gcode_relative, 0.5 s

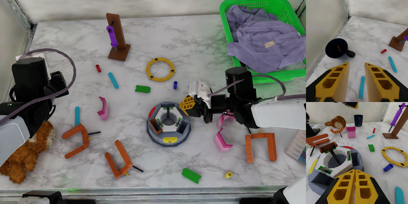R 300 -58 63, 15 91 -38, 99 -15 2, 0. L 361 343 143, 74 30 -60, 35 -94 -3, 30. Camera -4 8 696, 45 4 -89, -1 -100 -5

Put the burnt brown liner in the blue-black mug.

T2 G91 G1 X-48.6 Y-105.7 Z-0.5 A-1.3 B3.5 C-28.1 S45.0
